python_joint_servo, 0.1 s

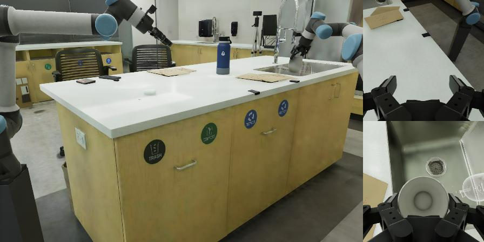R joints -179 -43 33 -103 -78 -25, 879 -652 100, 38 20 -90, 48 -88 0, 77. L joints -258 -79 82 -143 -90 0, 289 171 242, 17 -75 -64, -97 -22 0, 85. Camera -981 119 325, 94 0 -33, -1 -100 -1
right.servo_j([-3.124, -0.757, 0.585, -1.798, -1.366, -0.445])
right.gripper.move(0.077)
left.servo_j([-4.494, -1.382, 1.434, -2.499, -1.564, -0.002])
left.gripper.move(0.085)

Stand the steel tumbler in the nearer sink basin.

right.servo_j([-3.129, -0.654, 0.579, -1.907, -1.362, -0.440])
right.gripper.move(0.037)
